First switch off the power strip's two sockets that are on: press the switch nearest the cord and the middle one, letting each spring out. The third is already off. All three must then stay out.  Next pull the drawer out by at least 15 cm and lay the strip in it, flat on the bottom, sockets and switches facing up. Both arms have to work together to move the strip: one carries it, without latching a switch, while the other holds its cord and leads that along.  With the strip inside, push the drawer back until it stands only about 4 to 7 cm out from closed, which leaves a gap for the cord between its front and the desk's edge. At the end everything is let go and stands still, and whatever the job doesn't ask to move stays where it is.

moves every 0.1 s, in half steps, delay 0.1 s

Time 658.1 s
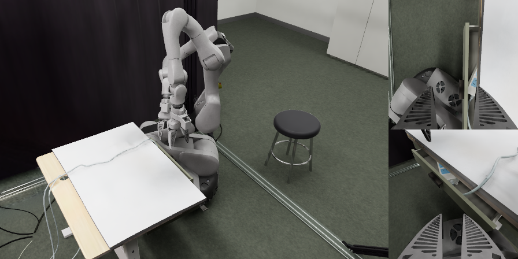C534 R453801670495576436400499507044e468739803 L477779629502600501418502443095e469619667 E500542

done
